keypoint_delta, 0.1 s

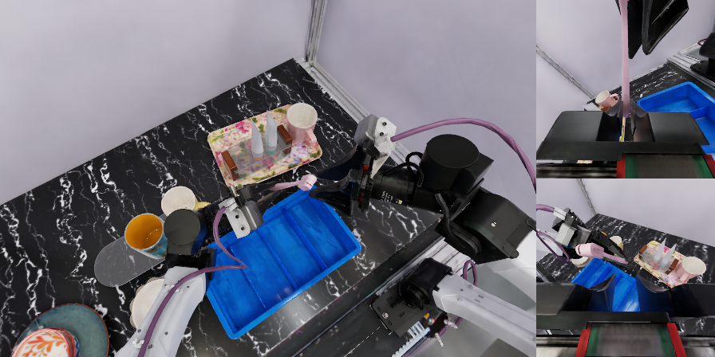R 92 471 212, -91 23 33, 37 13 92, 40. L 19 535 231, 90 -13 41, 42 43 -80, 12. Camera 757, 0 91 42, 100 0 0

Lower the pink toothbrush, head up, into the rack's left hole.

R495506505497484504502473513 L494520512494499512504516495
